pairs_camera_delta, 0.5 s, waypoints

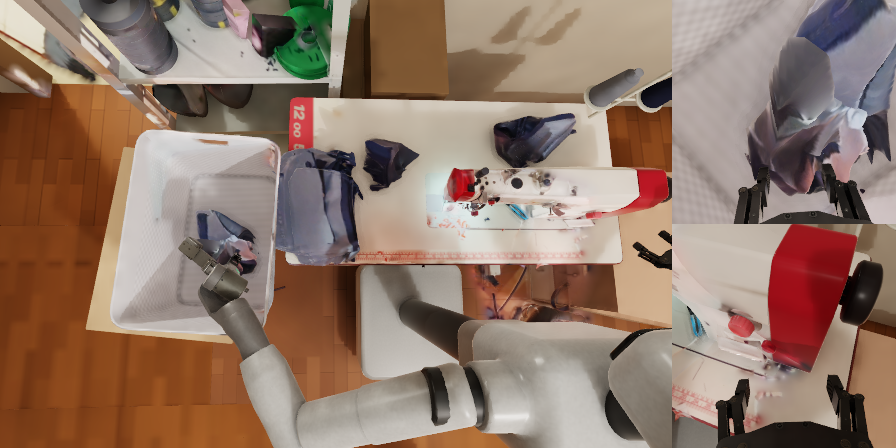R 824 43 869, -34 -69 64, 93 -37 9, 72. L -313 122 970, -28 -4 96, 59 -80 14, 51. Camera 1008, 5 -13 -99

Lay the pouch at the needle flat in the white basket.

L: position x=+0 y=+3 z=+24 rotation rx=-0.9 ry=+0.0 rz=-0.1 grip=-42
